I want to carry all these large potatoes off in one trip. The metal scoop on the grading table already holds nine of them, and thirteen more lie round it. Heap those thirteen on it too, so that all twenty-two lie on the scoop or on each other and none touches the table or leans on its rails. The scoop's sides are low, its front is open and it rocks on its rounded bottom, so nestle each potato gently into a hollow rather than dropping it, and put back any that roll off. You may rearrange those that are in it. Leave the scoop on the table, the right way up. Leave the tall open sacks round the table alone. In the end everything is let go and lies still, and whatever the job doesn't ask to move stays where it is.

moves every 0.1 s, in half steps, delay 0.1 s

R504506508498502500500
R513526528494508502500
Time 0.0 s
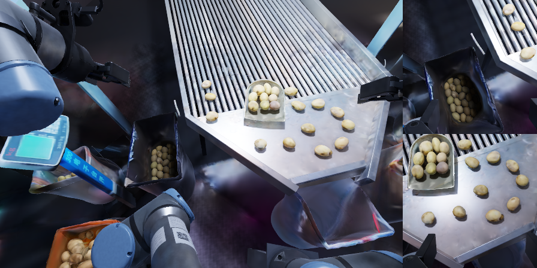C560 R589587313509589545598500482088 L437588340510589545598498482088

R530558555486518507500
R549594578480528509500
R571628591474536511500
R591658591472540513500
R609684580471544517500
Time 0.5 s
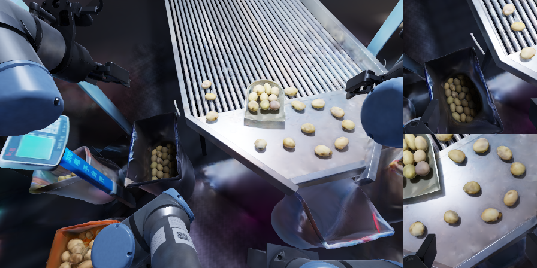C560 R599606327511595531593501464088 L437588340510589545598498482088

R618704558471546517500
R619710536473546517500
R613704512475542515500
R598682496479536515500
R573644485484528513500
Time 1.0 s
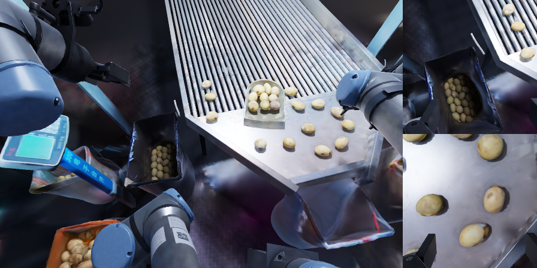C560 R625651337504600506575501434088 L437588340510589545598498482088

R546590488490518508500
R520540493496510504500
R504510498
R500500500
hold
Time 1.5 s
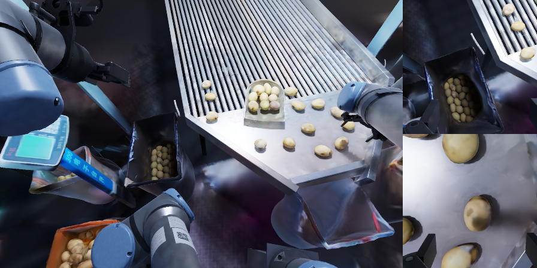C560 R633667335500600500567500426088 L437588340510589545598498482088

hold
R502526502
R502582504
R502634500
R500626494
R500568494
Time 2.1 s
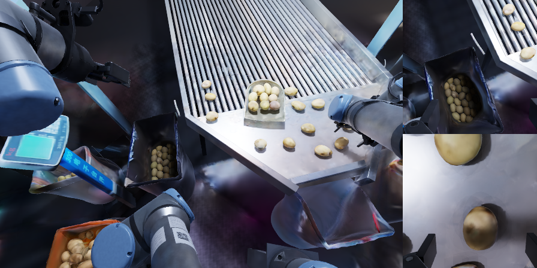C560 R633682336500600501567501426088 L437588340510589545598498482088

R500518496
hold
hold
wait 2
R500500500500498500460
R500500500500498500460
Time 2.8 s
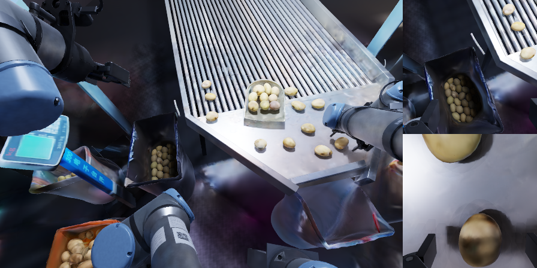C560 R633687335500600500567500426087 L437588340510589545598498482088

R500500500500500500460
R500500500500500500460
R500500500500500500460
R500498500500500500460
R500498500500500500460
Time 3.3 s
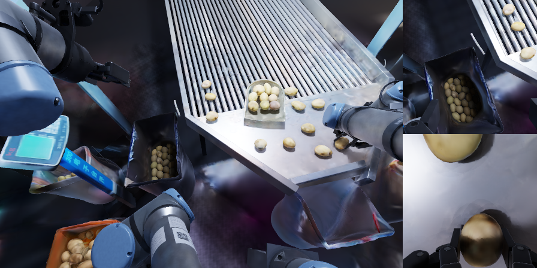C560 R633687335500600500568500426042 L437588340510589545598498482088

R500498500500500500460
R500488500500500500460
R500476500
R500466502
R500464502
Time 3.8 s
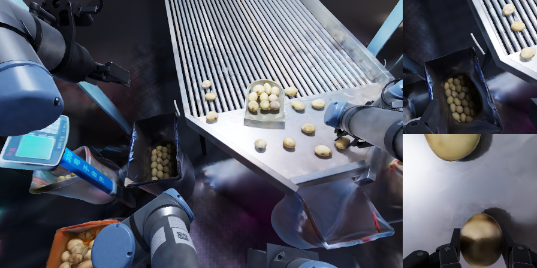C560 R633685335500600500567500426041 L437588340510589545598498482088

R500466502500484500490
R500466502500466500490
R500478502500470500490
R500488502500488498490
hold
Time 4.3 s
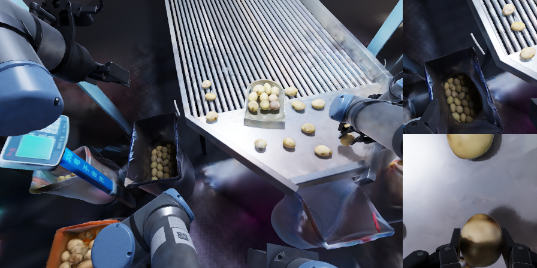C560 R633678335500600500577500437041 L437588340510589545598498482088

hold
hold
hold
R493498516500494500490
R472492559500476500490
R438484618500452500490
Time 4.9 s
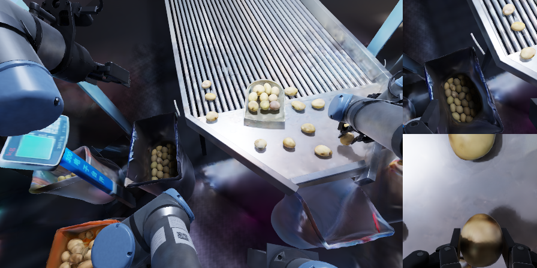C560 R632678337500600500579500438041 L437588340510589545598498482088

R396478670500430502490
R355472702500414502490
R314470715500404502490
R280470710500398500490
R259472687500400500490
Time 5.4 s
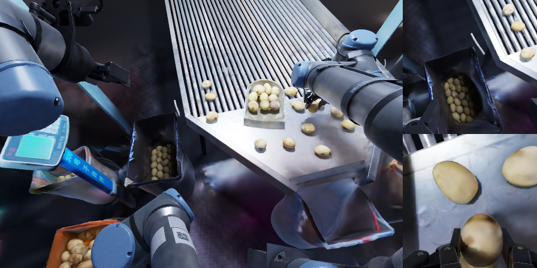C560 R603671377500600500600500494041 L437588340510589545598498482088

R256476655500406500490
R276480618500418500490
R317488581498434500490
R382494544498458500490
R445500518498482500490
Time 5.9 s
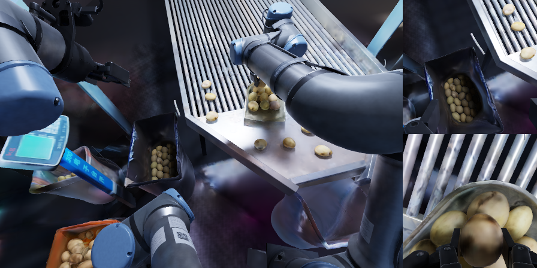C560 R554666407499600500583500556041 L437588340510589545598498482088

R486502505
hold
hold
hold
hold
hold
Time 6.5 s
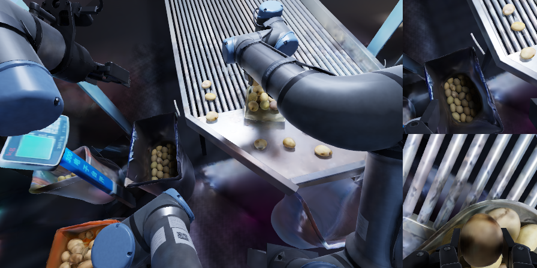C560 R550666408499600500580501560041 L437588340510589545598498482088

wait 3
R502506500
R502512500
R502516500
R502516500
R502512500
R502510500
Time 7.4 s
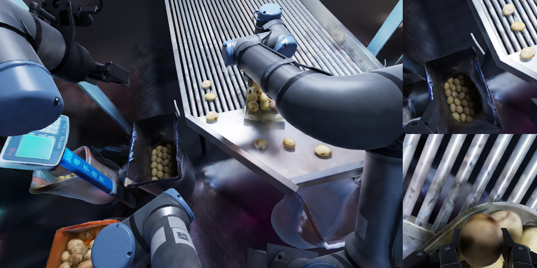C560 R550668408499600499580501560041 L437588340510589545598498482088

R502510498
R502512498
R502512498
R502510500
R502508498
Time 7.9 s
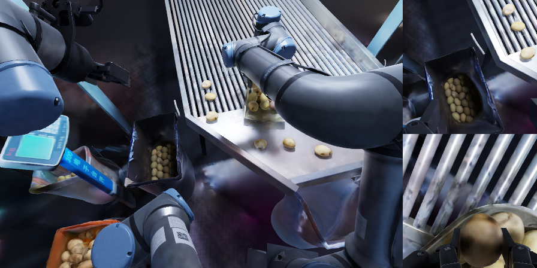C560 R550670408499600499580501560041 L437588340510589545598498482088

R502508498
R502508498
R502508500
R502508500
R502508500
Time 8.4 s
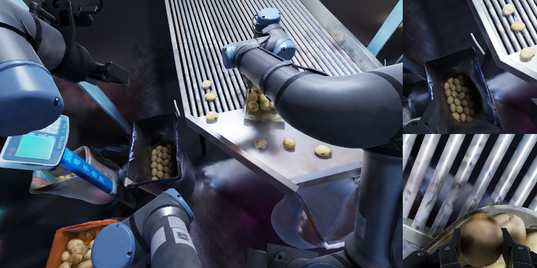C560 R550672408499600499580501560041 L437588340510589545598498482088

R502508498
R502508498
R502508498
R502506500
R502508498
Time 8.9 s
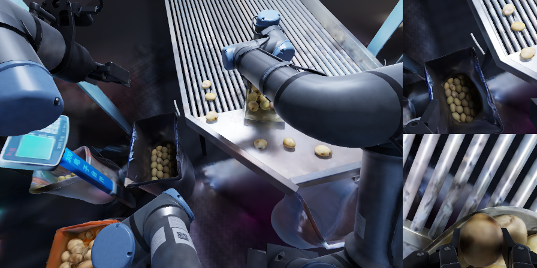C560 R550673408499600499580501560041 L437588340510589545598498482088

R502506498
R502504498
hold
hold
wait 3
R502500500500500500520
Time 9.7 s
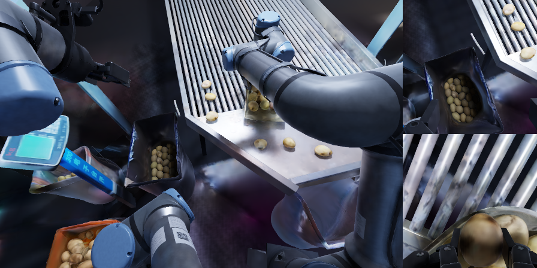C560 R550674408499600499580501560041 L437588340510589545598498482088

R502500500500500500520
R500488500500500500520
R500476500500500500513
R500466500
R498460504
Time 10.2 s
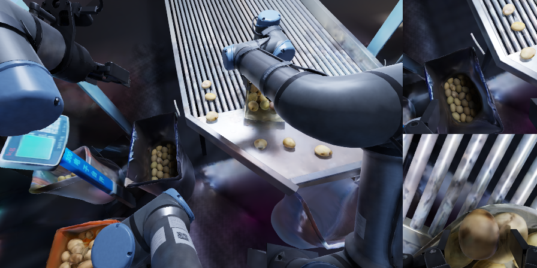C560 R550672408500600499580501560061 L437588340510589545598498482088

R498460502502484500500
R498458502502466500500
R498460502502454500500
R498460502502454500500
R498472502502472500500
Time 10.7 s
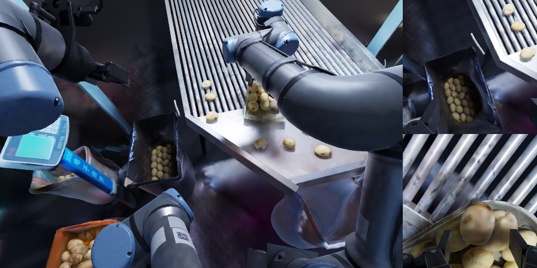C560 R551664408500600499564501577061 L437588340510589545598498482088

R498482502500488500500
R498492502
R498494502
hold
hold
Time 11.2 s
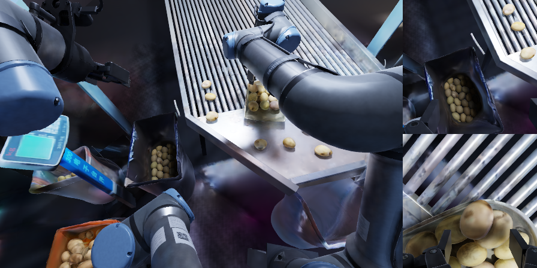C560 R551662408500600499560501580061 L437588340510589545598498482088

R484500511502492500500
R445502534502476500500
R390506562502452500500
R341512580500432500500
R311518581500420500500
R298522570500418500500
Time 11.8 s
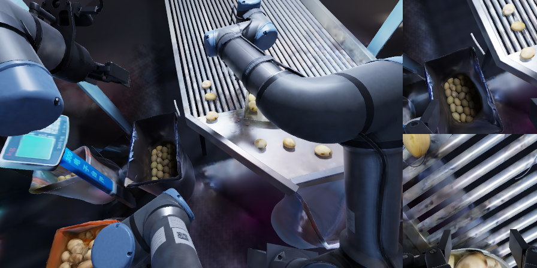C560 R530663419500600500532500595061 L437588340510589545598498482088

R310526549500424500500
R341522530500436500500
R396516514500458500500
R452508506500480500500
R488504500
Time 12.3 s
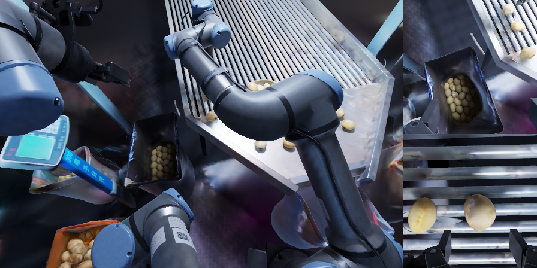C560 R495668428500600500483500598061 L437588340510589545598498482088

hold
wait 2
R498524502500492500500
R500574504500476500500
R500622504500462500500
R502616500500464498500
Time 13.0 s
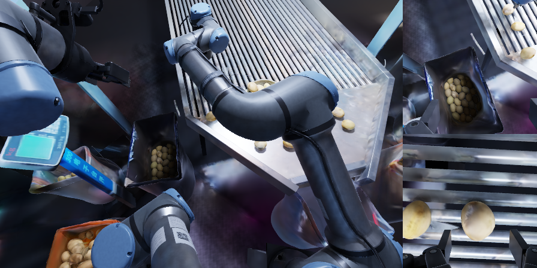C560 R494676429499600500473500596061 L437588340510589545598498482088

R504564500500480500500
R504518500
hold
hold
hold
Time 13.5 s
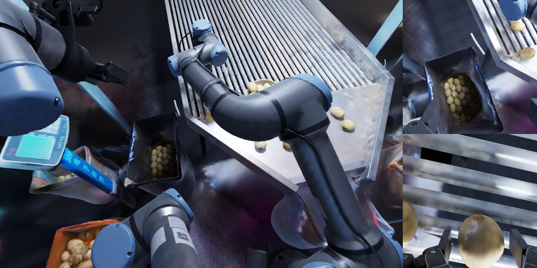C560 R494687429499600500461500592061 L437588340510589545598498482088

R502500500500500500460
R502498500500500500460
R500498500500500500460
R500498500500500500460
R500486500500500500460
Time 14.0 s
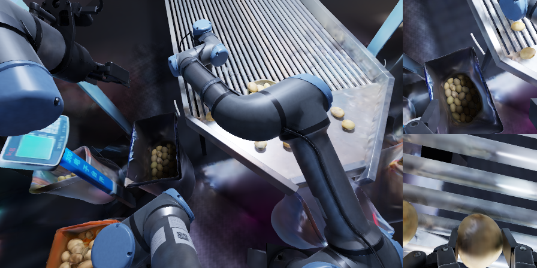C560 R494687429500600500461500592045 L437588340510589545598498482088

R500474500500500500460
R498462502
R498460502
R498462502
R500462500
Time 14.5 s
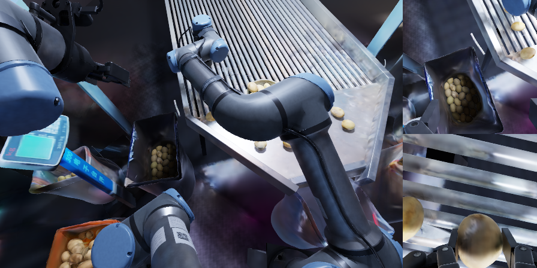C560 R494682429500600499461501592045 L437588340510589545598498482088

R498462502
R498462502
R498474502
R500484500
R500494500
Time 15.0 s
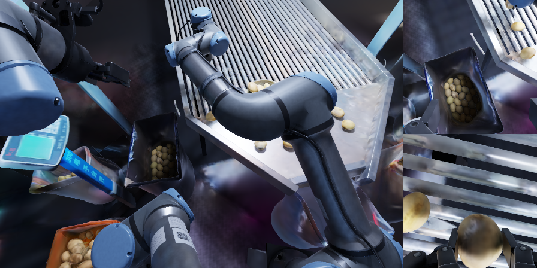C560 R494676429500600499461500592045 L437588340510589545598498482088

R500496500
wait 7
R518496499500504500490
R568484497500516500490
R636468489500532500490
R697456473500546500490
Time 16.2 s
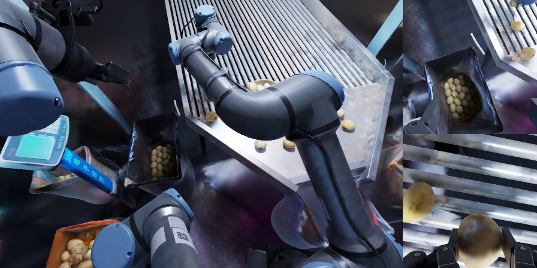C560 R501674428500600500467500594045 L437588340510589545598498482088

R734450449500554500490
R747450425500560500490
R739458405500558500490
R708468396500554500490
R663476406500542500490
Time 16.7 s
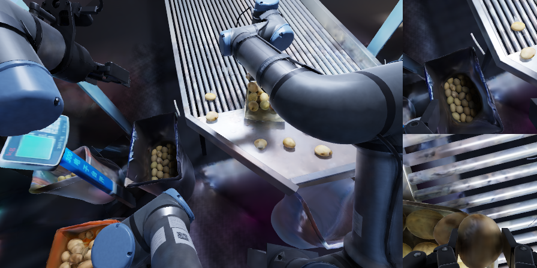C560 R553663414499600500509500600045 L437588340510589545598498482088

R600486436500528500490
R545494470500512500490
R510500494
hold
hold
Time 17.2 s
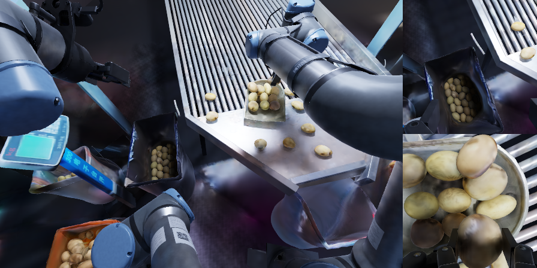C560 R570661403499600500525500597045 L437588340510589545598498482088

hold
R500512500
R498522500
R498532500
R498526500
R498524500
R498522498
R498526498
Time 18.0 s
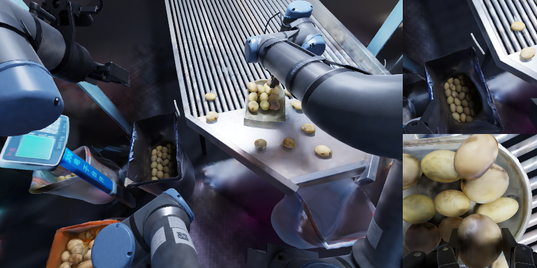C560 R570665403499600501525500597045 L437588340510589545598498482088

R498524498
R498522500
R498520498
R498518498
R498518498
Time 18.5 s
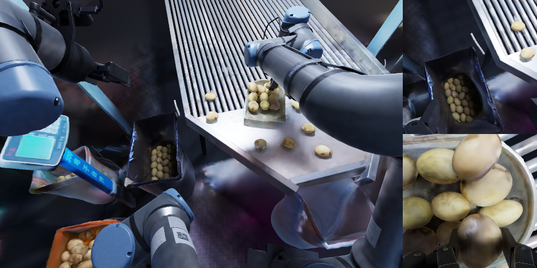C560 R570669403499600501525500597045 L437588340510589545598498482088

R498516500
R498516500
R498514498
R498514498
R498512498
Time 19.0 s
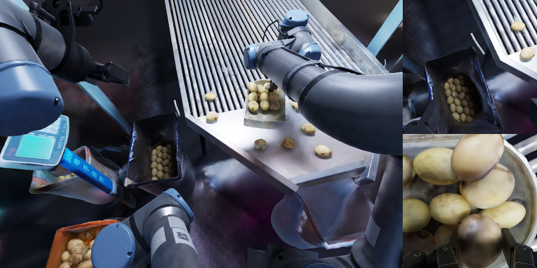C560 R570671403499600501525500597045 L437588340510589545598498482088

R498512500
R498512498
R498512498
R498510498
R498510500
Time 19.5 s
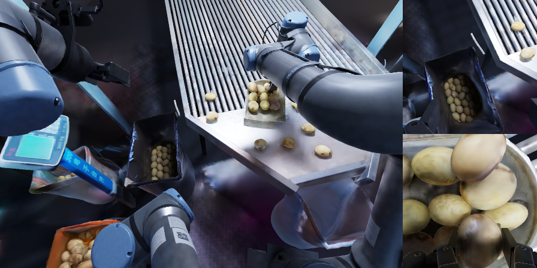C560 R570673403499600501525500597045 L437588340510589545598498482088

R498510498
R498512498
R498512498
R498510500
R498510500
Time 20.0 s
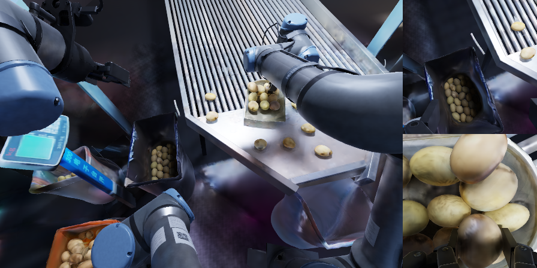C560 R570674403499600501525500597045 L437588340510589545598498482088

R498510498
R498508498
R498506498
R498504500
R498504500
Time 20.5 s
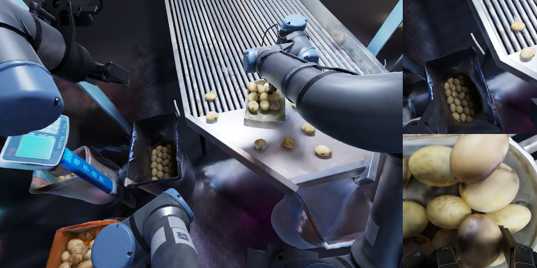C560 R570675403499600500525500597045 L437588340510589545598498482088

hold
hold
hold
R500500500500500500522
R500500500500500500522
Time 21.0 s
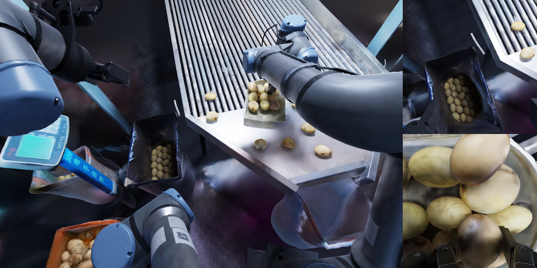C560 R570675403499600500525500597045 L437588340510589545598498482088

R500488500500500500522
R500476500500500500515
R500466500
R500460502
R500460502502484500500
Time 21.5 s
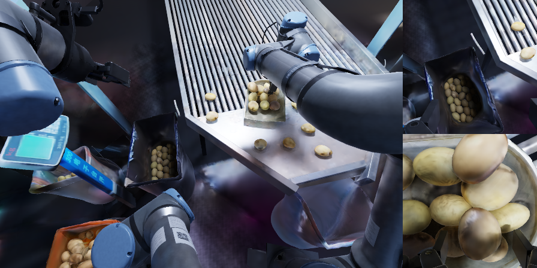C560 R570672403500600500525501597067 L437588340510589545598498482088

R500460502502468500500
R500462500502454500500
R500462500500454500500
R500474502500470500500
R500484502502488500500
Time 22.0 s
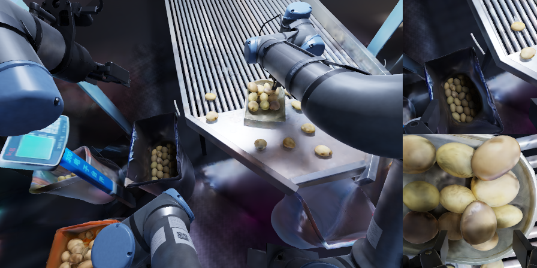C560 R570664403500600499496501600067 L437588340510589545598498482088

R500494502
R500494500
R500496500
R500496500
R502496500
hold
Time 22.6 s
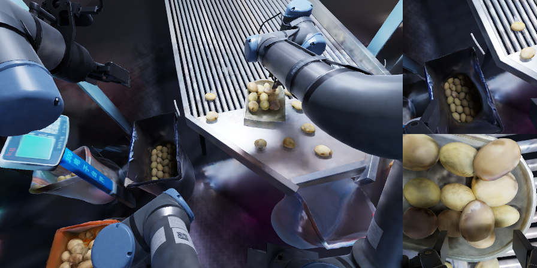C560 R570664403500600500496500600067 L437588340510589545598498482088

hold
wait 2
R536504495
R621512481
R722520456
R781526427
